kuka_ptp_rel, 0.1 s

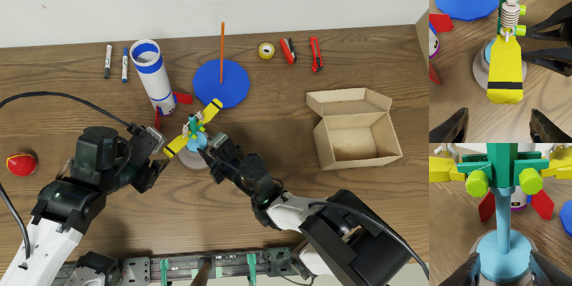R joints 36 90 17 58 -7 -3, 302 -16 126, 71 66 -26, 68 -74 -1, 35. L joints -21 59 49 -38 19 16, 256 98 205, 47 -51 -72, -70 -71 5, 43. Camera 54 -25 835, 34 -2 -94, -7 -100 0

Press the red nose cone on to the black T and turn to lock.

R: GRIP(35.2)
L: PTP_REL {A1 -0.05, A2 0.00, A3 0.10, A4 -0.31, A5 -0.11, A6 -0.03}
L: GRIP(43.7)
